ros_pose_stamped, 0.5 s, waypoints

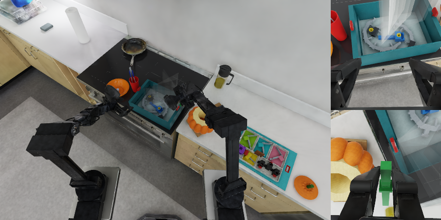R 478 -105 195, 15 3 -99, 77 62 14, 16. L 427 208 250, 61 -51 -60, -64 -77 0, 78. Camera -99 -23 1082, 51 2 -86, 5 -100 1
right_pose: {position: {x: 0.4776, y: -0.1052, z: 0.1949}, orientation: {x: 0.433, y: 0.898, z: 0.048, w: 0.062}}
right_gripper: {position: 0.0160}
left_pose: {position: {x: 0.4269, y: 0.2077, z: 0.2502}, orientation: {x: 0.841, y: -0.303, z: 0.420, w: 0.154}}
left_gripper: {position: 0.0780}

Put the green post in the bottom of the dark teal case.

right_pose: {position: {x: 0.4566, y: -0.0171, z: 0.1441}, orientation: {x: 0.261, y: 0.952, z: -0.035, w: 0.153}}
right_gripper: {position: 0.0000}
left_pose: {position: {x: 0.4270, y: 0.2076, z: 0.2503}, orientation: {x: 0.842, y: -0.303, z: 0.420, w: 0.153}}
